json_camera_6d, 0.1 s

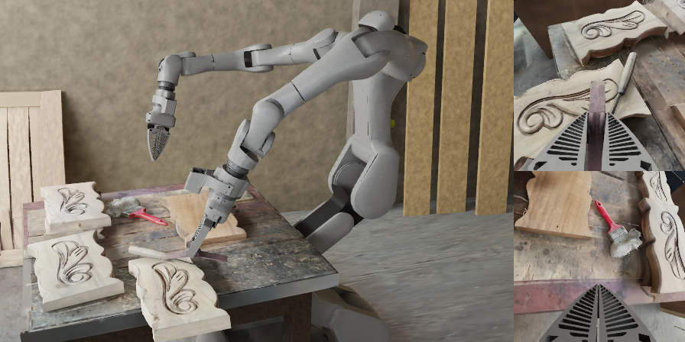R -360 -48 2164, -16 98 -9, -89 -18 -41, 0. L -165 198 1562, -47 83 32, 2 -35 94, 28. Camera 821, 0 -94 -34
{"right": {"position": [-0.360, -0.048, 2.164], "rotation": [0.420, -0.012, -0.907, -0.893, -0.183, -0.411], "gripper": 0.000}, "left": {"position": [-0.165, 0.198, 1.562], "rotation": [-0.885, -0.442, -0.149, 0.016, -0.348, 0.937], "gripper": 0.028}}

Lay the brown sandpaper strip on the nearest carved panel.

{"right": {"position": [-0.361, -0.048, 2.164], "rotation": [0.420, -0.013, -0.908, -0.893, -0.183, -0.411], "gripper": 0.000}, "left": {"position": [-0.179, 0.214, 1.549], "rotation": [-0.883, -0.460, -0.096, 0.079, -0.346, 0.935], "gripper": 0.017}}
